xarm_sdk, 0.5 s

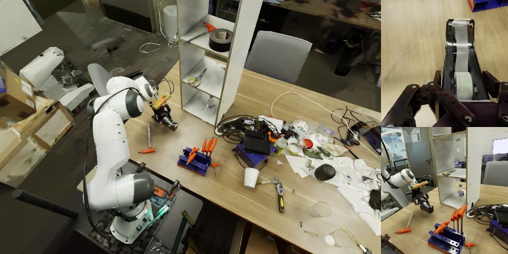R 562 197 103, -7 -60 -80, -99 15 -3, 61. Camera -58 -324 1236, 48 26 -83, 49 -87 1
arm.set_servo_cartesian([562.2, 197.4, 102.8, -177.9, -37.1, -99.7])
arm.set_gripper_position(632)

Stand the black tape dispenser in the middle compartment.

arm.set_servo_cartesian([550.3, 200.6, 137.7, -180.4, -38.3, -97.6])
arm.set_gripper_position(214)
